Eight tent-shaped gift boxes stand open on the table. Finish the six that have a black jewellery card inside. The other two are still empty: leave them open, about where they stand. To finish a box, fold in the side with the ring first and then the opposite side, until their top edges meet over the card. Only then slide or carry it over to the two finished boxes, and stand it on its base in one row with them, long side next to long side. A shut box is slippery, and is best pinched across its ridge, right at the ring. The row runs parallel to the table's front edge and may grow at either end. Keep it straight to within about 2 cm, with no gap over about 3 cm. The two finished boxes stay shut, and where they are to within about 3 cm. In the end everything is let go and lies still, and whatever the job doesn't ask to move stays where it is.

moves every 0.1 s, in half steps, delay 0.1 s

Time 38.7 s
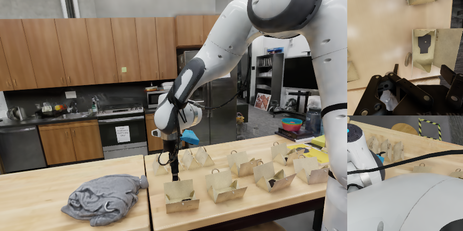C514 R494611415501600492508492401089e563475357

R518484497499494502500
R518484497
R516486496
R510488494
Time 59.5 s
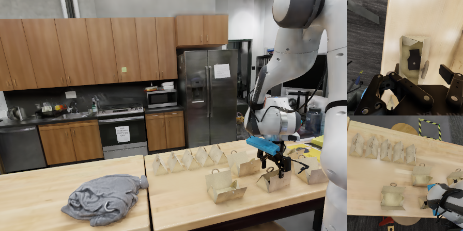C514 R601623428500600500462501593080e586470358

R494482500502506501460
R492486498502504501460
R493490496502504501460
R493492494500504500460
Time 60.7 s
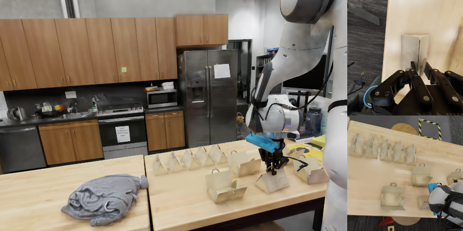C514 R600621427500600500464500593025e589468355

R503502505
R503502505
R503502505
R503502503
R501504502
R502504501
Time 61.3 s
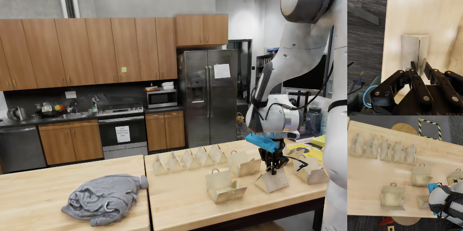C514 R600620428500600501464500593025e589468355

R502504501
R502504501
R503468503
R503430505
R509384527499486502490
R512348549498476506490
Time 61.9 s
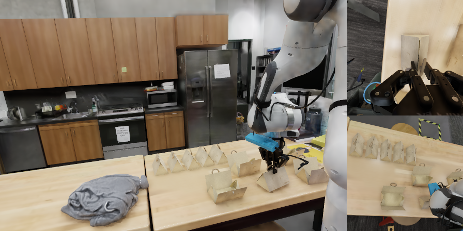C514 R602618429504600501462501592025e591467352

R523342591498454508490
R534352625498436508490
R534400650497420503490
R520446617496436501490
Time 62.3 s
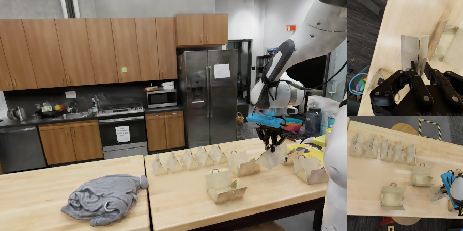C514 R604597442500600503442497581025e599466344

R508482631493430494490
R487504648492420492490
R471508673492408492490
R444512684492402492490
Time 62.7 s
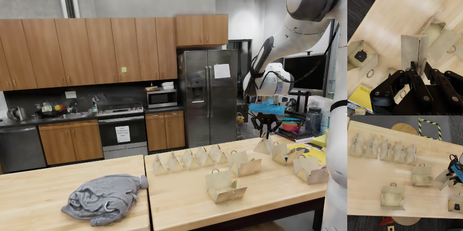C514 R605591461497600504417496555025e590469355

R426516681492400492490
R414518657491408494490
R411516637492414498490
R419512608494428500490
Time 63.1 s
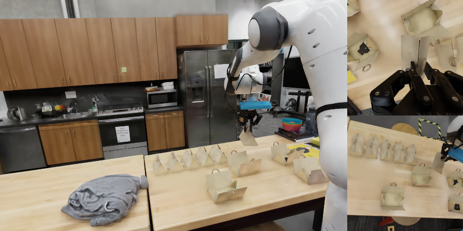C514 R593591484501600503401501511025e577479373

R428506588493440502490
R447522564493460502490
R460540547495474505490
R477580531495486505490
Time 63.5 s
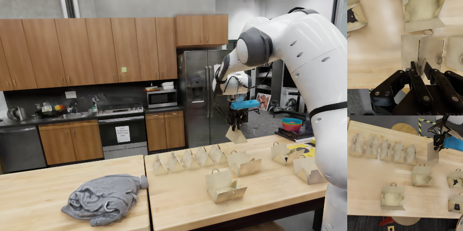C514 R582593496502600502401502483025e572487382

R489612518495492505490
R496624515497496503490
R498626514
R496598514
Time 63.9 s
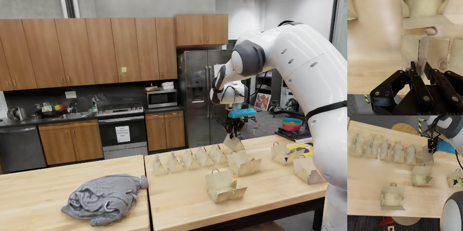C514 R580607497502600500402502480025e570494388

R494568513498496506490
R492540514500496506490
R492524514500496506490
R490516514500498506490
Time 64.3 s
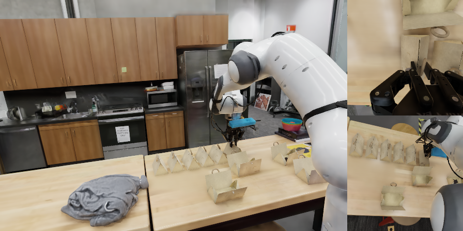C514 R580618497503600500402503480025e569499392

R491514512500498506490
R491514512500498506490
R493514511500498506490
R495512511500498506490
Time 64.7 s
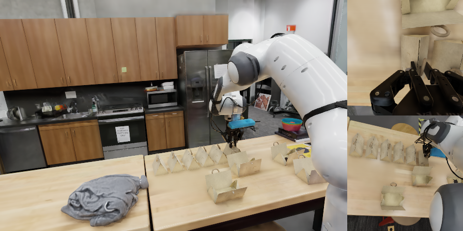C514 R579620497502600500402502479025e569500392

R495510511500498506490
R495508511500498506490
R495508511500498506490
R497506510
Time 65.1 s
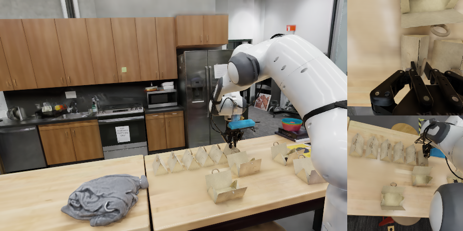C514 R579620498501600500402501479025e569500393

R498506506
R499502504
hold
hold
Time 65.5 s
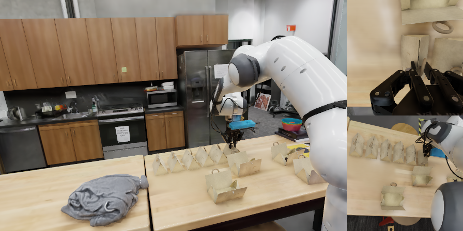C514 R579621499500600500402500479025e570501394

hold
R499498496
R501500496
R501500496
R501500496
R501500496
R501500496
R501496496498500499540
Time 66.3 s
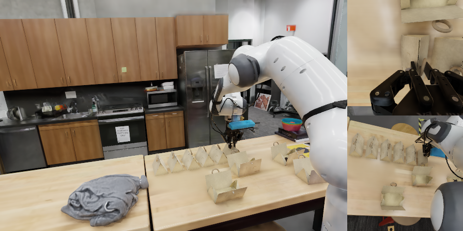C514 R579621499500600500402500479025e570502394

R501492496500500500540
R501464498500500500540
R501436498500500500540
R536414491501520498540
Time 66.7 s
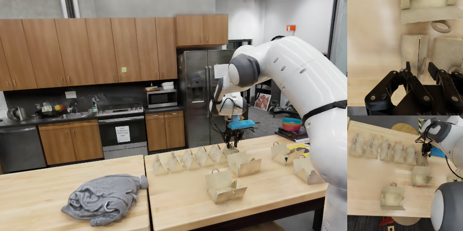C514 R579620499499600500402499479050e570501393

R574402481499542496534
R619426468498568493524
R647456455498586493514
R662484447498598493505
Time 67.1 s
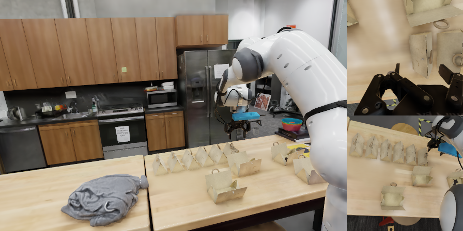C514 R590609500500600501400500499087e573497391

R662500445497604495500
R661504449497606495500
R658504454497606495500
R659504458497606495500
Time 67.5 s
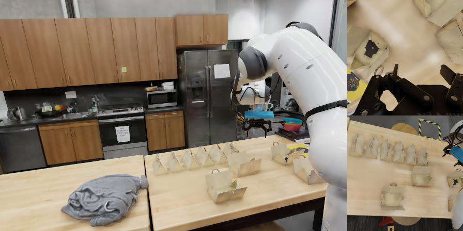C514 R616608493503600498412503547089e577495391

R658506462495606495500
R636508471495592495500
R615508480497578495500
R570506494497552495500
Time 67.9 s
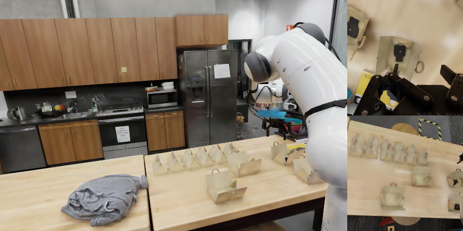C514 R639608487503600495445506583089e583497393

R532504503499530498500
R509502506499516498500
R498500508499510498500
R498498506499508498500
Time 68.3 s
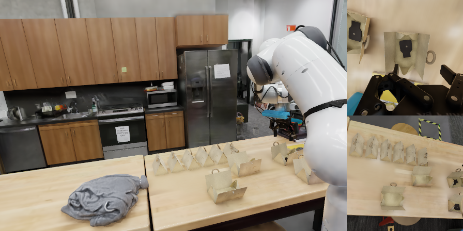C514 R645609486502600494457506590089e585499395

R501498504499506498500
hold
hold
R503500497
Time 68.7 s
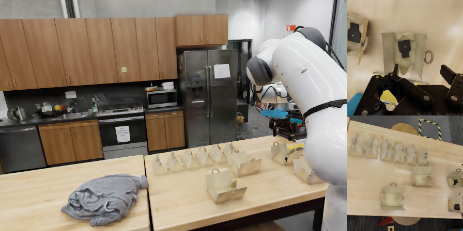C514 R645609487502600494460506591089e585500396

R503500497
hold
hold
hold
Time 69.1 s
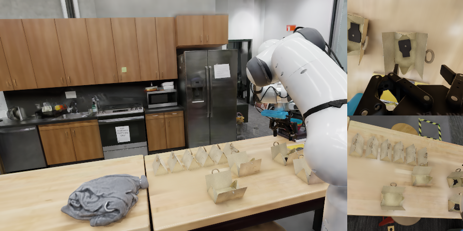C514 R645609487503600494460507592089e585500396

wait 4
R494508498
R487516501
R487538501
R489558501
R493568502
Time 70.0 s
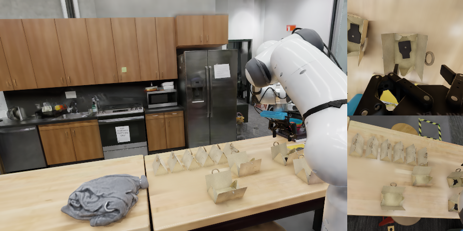C514 R644611486503600492460508591089e584501397

R498572506
R506548493506502502500
R514522479508504502500
R523502463507502504500
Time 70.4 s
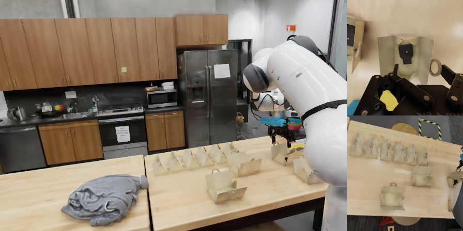C514 R644620485505599490460511591089e583504399

R524490451509502505500
R523486440509500506500
R520486433509498506500
R514488433509496506500
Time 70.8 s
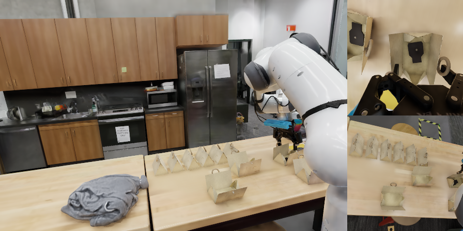C514 R649621478506599490462511592089e584502397

R511490437509496506500
R502498455507496506500
R495506474507496504500
R486518496509494505500
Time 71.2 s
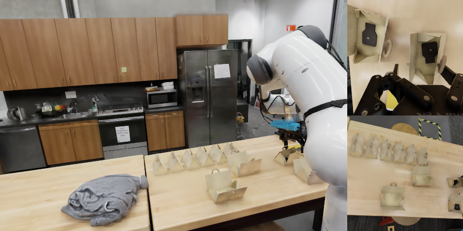C514 R653621470504599490463511592089e585498395

R482530512511494505500
R477530523513496506500
R481526530513496506500
R487516534513496506500
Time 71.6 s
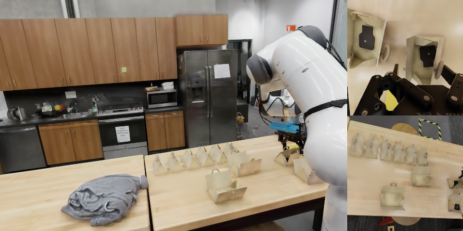C514 R650623471503600492462509592089e585498395

R488508538513496506500
R486494544515496506500
R483486545515496506500
R488488538514496504500
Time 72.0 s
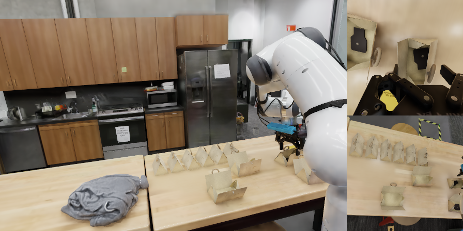C514 R648624474502600495462506592089e585499395

R493492527511496505500
R495496519509498505500
R496498514509498505500
R496498514509498505500
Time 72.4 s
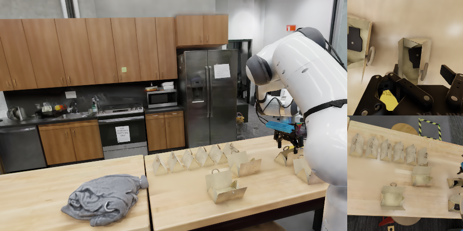C514 R647623476502600496462504592089e585499395

R496498514507498504500
R497498510507498504500
R498496506505498504500
R497494503
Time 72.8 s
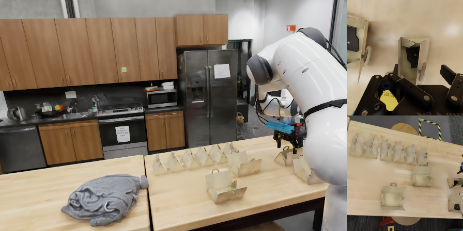C514 R647624478501600499461501592089e586499395

R498494499
R497496497
R497500497
R497504495
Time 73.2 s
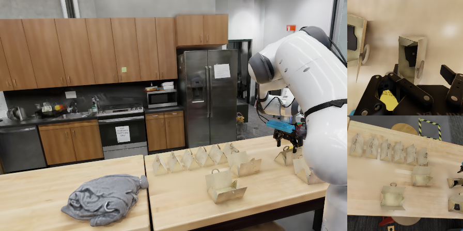C514 R647622479500600501461499592089e587498395

R498504493
R500504494
R501502496
hold
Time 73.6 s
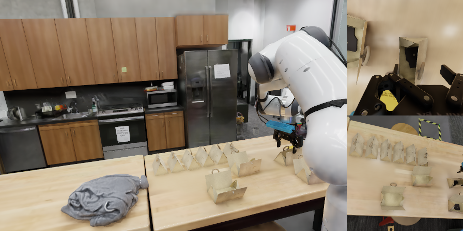C514 R646623478500600500461500592089e586498395

hold
hold
R502490499501502498460
R505482497501504498460
R505482495498504499460
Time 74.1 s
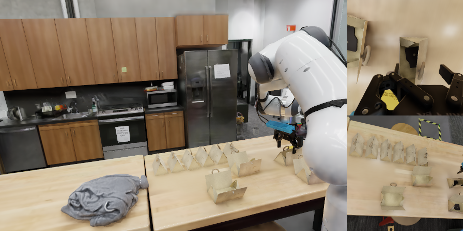C514 R647623478500600501461499592080e587498395

R505486495498504499460
R504490495498504499460
R502494492496504499460
R500496494496504499460
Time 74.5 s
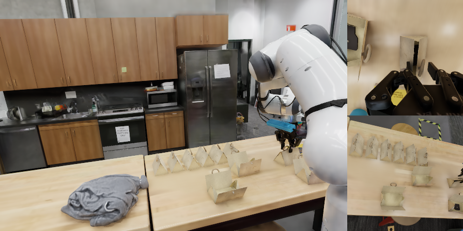C514 R647621478500600502461498592039e587497394

R502496494496504499467
R497478495496502499476
R495458496496500499476
R475450510496480499476
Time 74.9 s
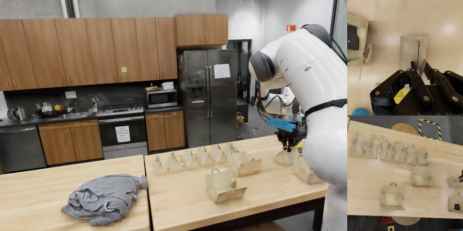C514 R647620478500600501462499592025e586497394

R455448521498462499490
R420464540498432499490
R398480555498408499490
R380494567498392501490
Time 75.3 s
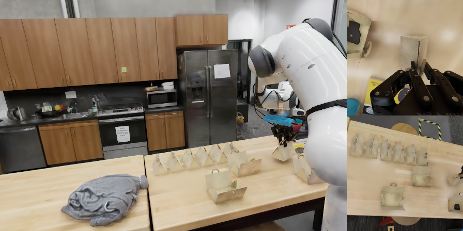C514 R640614481501600501444500583025e585494391

R376500574498386499490
R379500577498382499490
R385500578498382499490
R399502574498390499490
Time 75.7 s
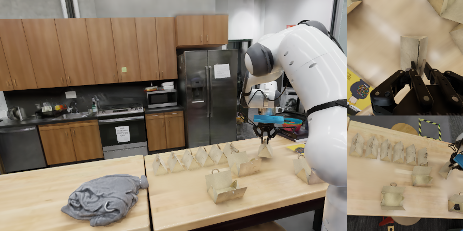C514 R620613491500600501409500541025e582494391

R412508571498398499490
R435524563498416499490
R452538555499432498490
R474548543497456497490
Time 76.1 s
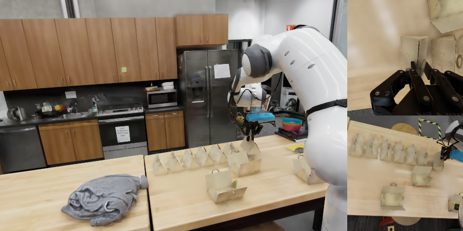C514 R604612499499600501400499493025e581496393

R487554534497474497490
R497548526498486499490
R502542521498492499490
R505534520500494500490
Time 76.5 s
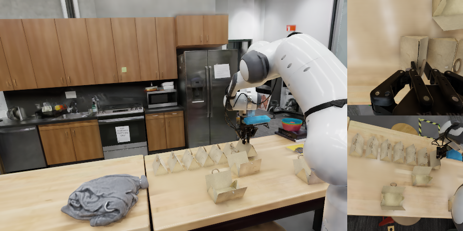C514 R600617501500600500402500481024e580500395

R503528519
R503524519
R502524521
R504522522
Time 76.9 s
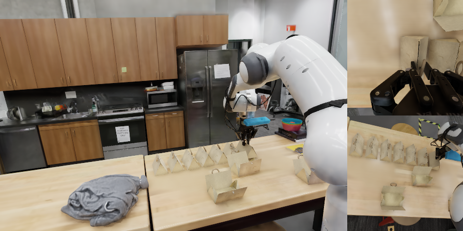C514 R600619501500600499402500481024e580501396

R506520522
R506518522
R506518522
R505516518
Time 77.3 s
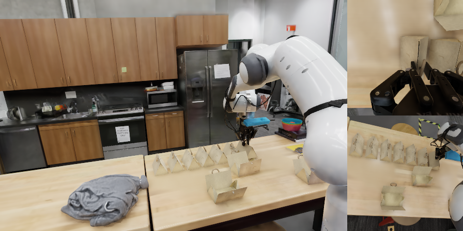C514 R600620501500600499402500480024e580502397

R505512514
R500508508
R499504504
hold
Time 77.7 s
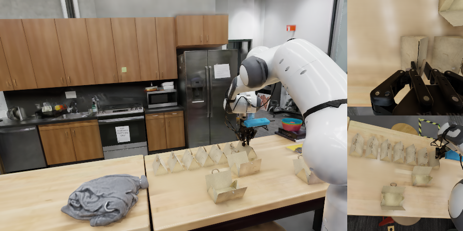C514 R601621504500600500402500479024e581504398

R499504498
R499504498
R499504498
R499504498
R499504498
R499504498
R499504498
R499504498
R499500498500500500540
R499498498500500500540
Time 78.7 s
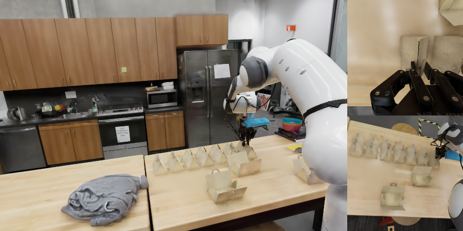C514 R601621504500600500402500479025e581504398

R499464498500500500540
R500424500500500500540
R532400467501528498540
R563388428499558498534
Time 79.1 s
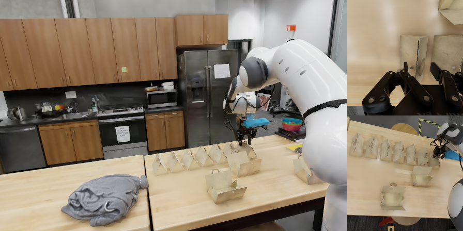C514 R600620504500600501402500479059e581503397

R598410377497590497525
R612438342494608498515
R613462323494620498505
R609476320496624499500
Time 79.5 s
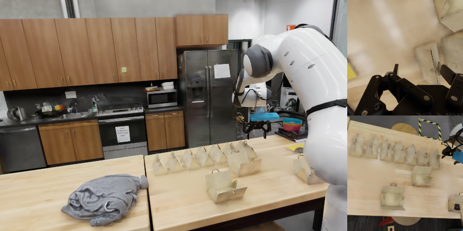C514 R616611494503600500402503519089e582494391

R602480323498626499500
R598480326500626500500
R596480329500626500500
R593480333501628502500
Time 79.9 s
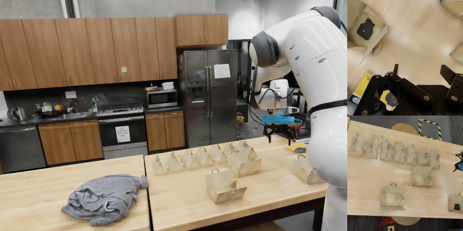C514 R637611471506600495431508572089e584486384

R577482355501612502500
R561482376503598505500
R524484420503566505500
R496484455505540505500
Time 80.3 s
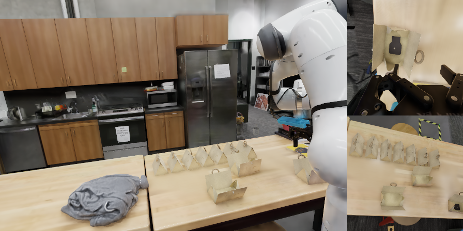C514 R653611451504600491476509597089e587482379

R477484479505522505500
R472484490505514505500
R474484491503510505500
R478484490503508505500
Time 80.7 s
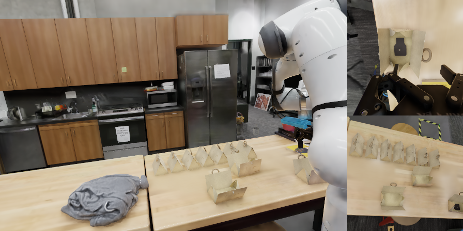C514 R654611448504600491486509599089e587481378

R482484489503506505500
R488486491503504505500
R493490494
R499496496
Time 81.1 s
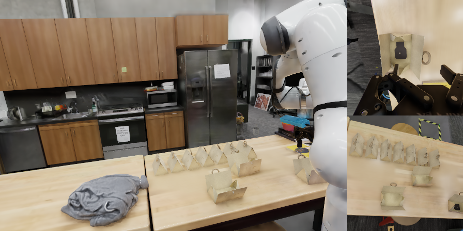C514 R652609447501600493489507599089e587479376

R501500498
hold
R504504501
R503504503
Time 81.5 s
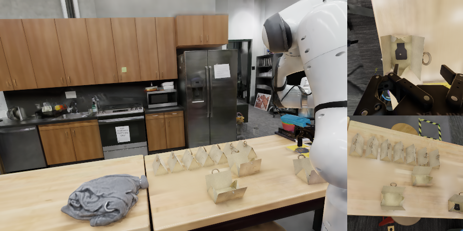C514 R651608446500600494489506599089e588478374

R503504503
R503504503
R503502503
R504502501
R504502501
R503502503
R503500503
R503500503
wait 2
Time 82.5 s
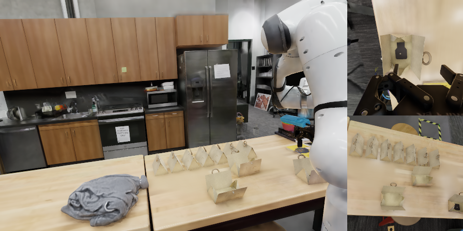C514 R651609447501600493489507599089e588478375

hold
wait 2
R502534499
R504570499
R504584499
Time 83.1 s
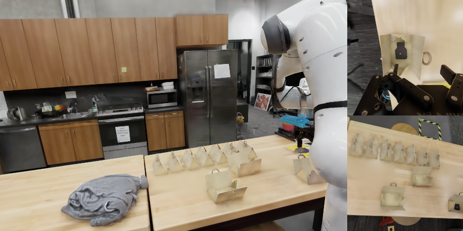C514 R651610446501600492489508599089e588479376

R510586501
R513556491
R514526481
R513498466507498498500
